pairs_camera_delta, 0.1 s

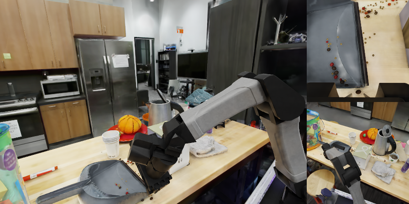R -4 294 483, -31 68 67, 83 -14 53, 20. Camera 449, -4 -96 -27

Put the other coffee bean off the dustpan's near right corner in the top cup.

position x=+5 y=-1 z=+2 rotation rx=+0.5 ry=+0.3 rz=-0.3 grip=+1
